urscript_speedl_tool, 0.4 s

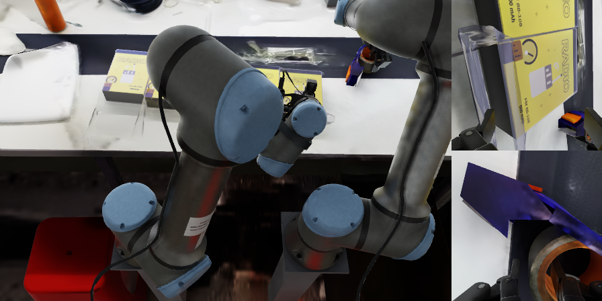R 505 960 938, 0 100 0, -11 0 99, 33. L 235 888 708, 16 70 70, 17 -71 68, 87. Camera 997, 0 85 53, 100 0 0

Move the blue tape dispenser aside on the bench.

speedl(in_tool([0.000, -0.001, -0.005, 0.00, 0.00, 0.00]), a=5) # right
rq_move(254) # right
speedl(in_tool([0.010, 0.042, 0.038, 0.03, 0.06, -0.07]), a=5) # left
rq_move(0) # left
